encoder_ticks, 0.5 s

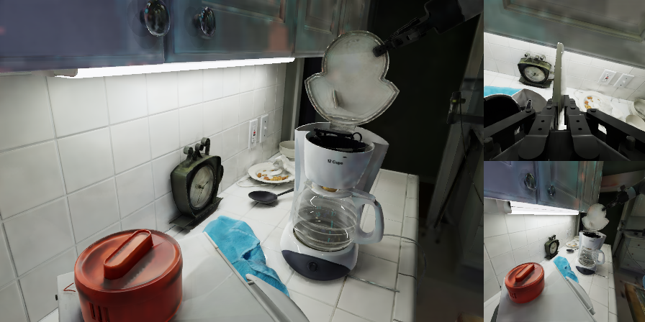R joints -250 -105 102 -110 -39 -72, 454 -296 500, 82 3 -57, 15 -98 16, 6. Camera 366 556 498, 44 -83 -35, -88 -48 3
-797,853,3204,794,1609,1230,6

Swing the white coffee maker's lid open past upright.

-789,858,3210,774,1606,1241,0
